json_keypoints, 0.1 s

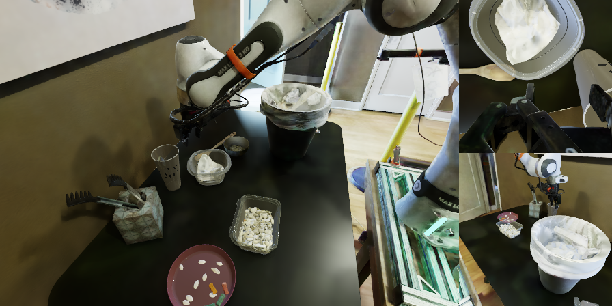R 745 2 202, 18 -6 -98, 27 96 -1, 63. Camera 352 564 655, 32 -72 -61, -93 -38 -3
{"arm": {"points": [723.8, 8.8, 319.9, 734.2, -38.1, 202.4, 756.4, 41.5, 201.7]}}

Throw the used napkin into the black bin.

{"arm": {"points": [705.4, -13.9, 305.4, 698.0, -56.1, 186.0, 730.4, 19.8, 185.6]}}
